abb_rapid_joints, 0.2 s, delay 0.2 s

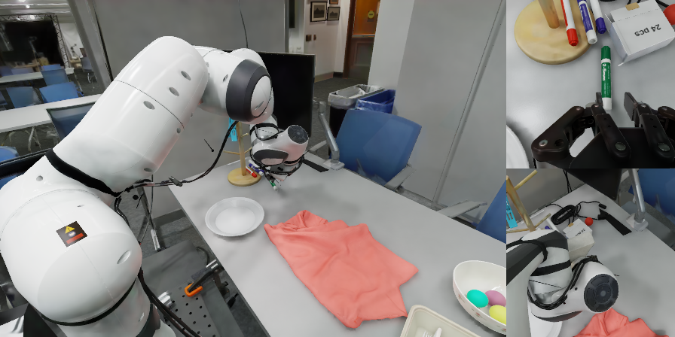R joints 19 54 14 -93 55 162 79, 630 411 62, 16 56 -82, 97 -25 1, 35. Camera 93 -329 639, 43 75 -49, 85 -53 -6
MoveAbsJ [18.9,53.9,14.3,-92.6,54.7,162.0,79.4], vmax, fine, tool0;
g_MoveTo 35.2;

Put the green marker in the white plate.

MoveAbsJ [20.6,54.8,12.7,-90.7,53.9,161.0,82.2], vmax, fine, tool0;
g_MoveTo 35.1;
